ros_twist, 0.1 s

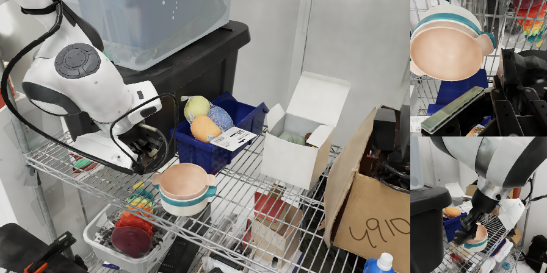R 590 136 152, 49 12 -86, -19 98 3, 16. Camera 84 -394 672, 68 48 -55, 58 -81 0

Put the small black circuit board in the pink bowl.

twist: {linear: {x: 0.069, y: -0.121, z: -0.006}, angular: {x: -0.05, y: 0.06, z: -0.23}}
gripper: {position: 0.000}
